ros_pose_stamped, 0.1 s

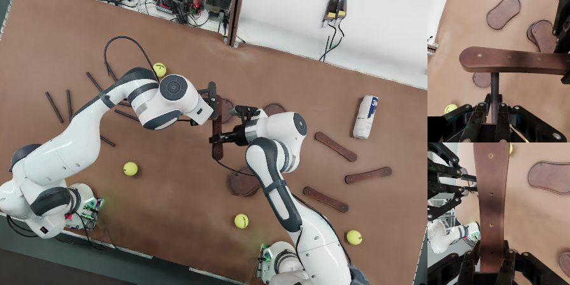R 436 -60 399, -27 63 -73, 27 -68 -68, 40. L 522 41 391, 4 -12 -99, -94 -34 1, 14. Camera 367 -64 1436, 6 1 -100, 28 -96 1
right_pose: {position: {x: 0.4357, y: -0.0603, z: 0.3986}, orientation: {x: -0.912, y: -0.181, z: 0.077, w: 0.360}}
right_gripper: {position: 0.0402}
left_pose: {position: {x: 0.5224, y: 0.0414, z: 0.3915}, orientation: {x: 0.818, y: -0.571, z: 0.048, w: 0.037}}
left_gripper: {position: 0.0137}

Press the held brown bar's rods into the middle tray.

right_pose: {position: {x: 0.4303, y: -0.0636, z: 0.4052}, orientation: {x: -0.911, y: -0.182, z: 0.073, w: 0.363}}
right_gripper: {position: 0.0002}
left_pose: {position: {x: 0.5190, y: 0.0417, z: 0.3943}, orientation: {x: 0.820, y: -0.569, z: 0.048, w: 0.041}}
left_gripper: {position: 0.0000}
